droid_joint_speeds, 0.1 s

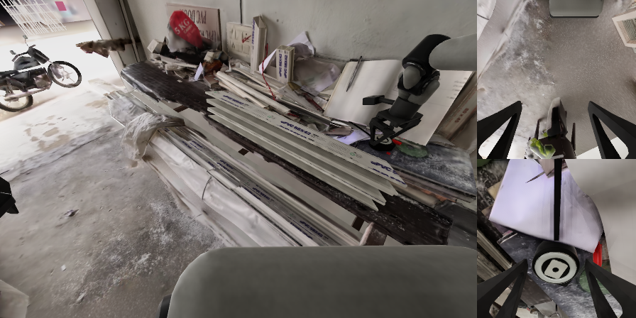R joints -89 39 -96 -51 59 58 -49, 505 -396 100, -1 -1 -100, 39 -92 1, 73. L joints -124 119 -109 -102 -5 -23 -89, 183 480 172, 0 0 -100, -100 1 0, 87. Torso joints 640. Base. Camera 63 61 468, 70 0 -72, -1 -100 -1

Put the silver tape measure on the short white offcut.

[0.00, 0.00, 0.00, 0.00, 0.00, 0.00, 0.00, 0.18, 0.00, 0.00, 0.00, 0.00, 0.00, 0.00, 0.00, 0.03, 0.000, 0.000, 0.000, 0.00]
